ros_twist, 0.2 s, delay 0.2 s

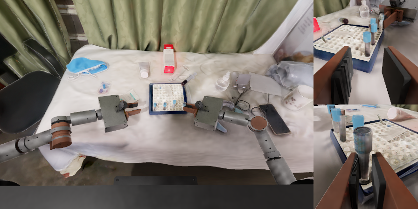R 513 -146 48, 43 85 -31, 89 -46 0, 11. L 486 85 87, 35 -89 -27, -93 -36 -2, 26. Base. Head 0 58. Camera 154 1 646, 53 -1 -85, 0 -100 1

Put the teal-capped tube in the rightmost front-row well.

right_twist: {linear: {x: 0.000, y: 0.000, z: 0.000}, angular: {x: 0.00, y: 0.00, z: 0.00}}
right_gripper: {position: 0.026}
left_twist: {linear: {x: 0.000, y: 0.000, z: 0.000}, angular: {x: 0.00, y: 0.00, z: 0.00}}
left_gripper: {position: 0.026}
cmd_vel: {linear: {x: 0.000, y: 0.000}, angular: {z: 0.00}}
head: {pan: 0.00, tilt: 0.00}
